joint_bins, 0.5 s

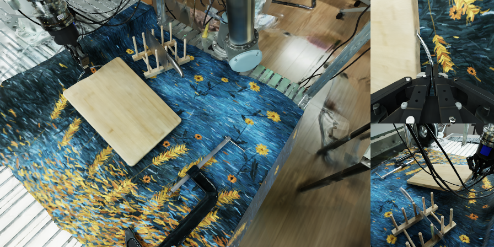R joints -43 -71 81 -91 -82 -36, 526 -281 107, 1 18 -98, -12 -98 -18, 5. Camera 737 296 655, -41 -28 -87, -61 79 3

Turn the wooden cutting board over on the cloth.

135 126 146 100 113 138 0
